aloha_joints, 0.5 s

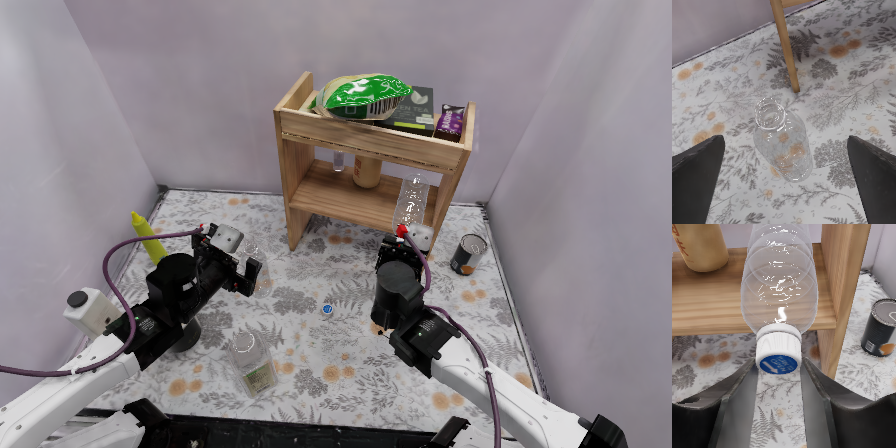R joints 43 64 48 12 57 8, 333 -186 301, 97 -25 -2, -25 -97 -7, 29. L joints -31 55 42 2 -9 9, 319 153 258, 91 -36 -19, -39 -90 -18, 84. Camera -110 -50 866, 66 1 -75, 4 -100 3
[-0.542, 0.967, 0.733, 0.032, -0.159, 0.155, 0.99, 0.746, 1.120, 0.836, 0.212, 1.001, 0.132, 0.34]

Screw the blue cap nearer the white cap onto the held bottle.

[-0.415, 0.972, 0.714, -0.021, -0.067, -0.018, 1.00, 0.496, 1.240, 0.799, 0.388, 0.739, 0.335, 0.00]
